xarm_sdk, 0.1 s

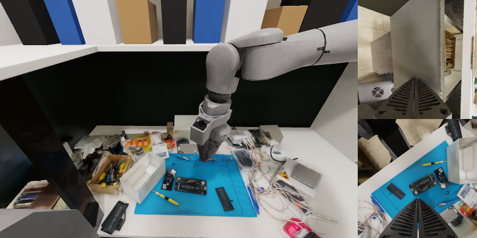R 124 -59 434, 5 5 -100, 60 80 7, 0. L -103 440 143, 70 -3 -71, 71 -3 70, 0. Base. Camera -231 26 831, 84 1 -54, 1 -100 -1
right.set_servo_cartesian([124.4, -58.6, 433.8, 176.0, 0.3, 143.2])
right.set_gripper_position(0)
left.set_servo_cartesian([-103.3, 440.0, 142.5, 135.2, 0.0, 87.5])
left.set_gripper_position(0)
base.move(0.0, 0.0, 0.0)

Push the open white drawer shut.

right.set_servo_cartesian([124.5, -58.5, 433.9, 176.0, 0.3, 143.3])
left.set_servo_cartesian([-97.8, 439.5, 142.6, 135.1, 0.1, 87.5])
base.move(0.0, -0.1, 0.0)
